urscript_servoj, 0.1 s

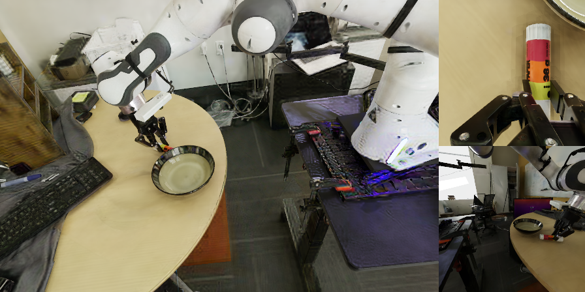R joints -15 73 -8 -54 13 106 8, 647 -208 26, -29 19 -94, 57 82 0, 29. Camera 432 450 634, 1 -71 -70, -99 9 -11
servoj([-0.2657, 1.2677, -0.1448, -0.9471, 0.2328, 1.8549, 0.1450])
rq_move(173)

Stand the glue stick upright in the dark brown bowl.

servoj([-0.2698, 1.2487, -0.1497, -0.9644, 0.2313, 1.8642, 0.1358])
rq_move(255)
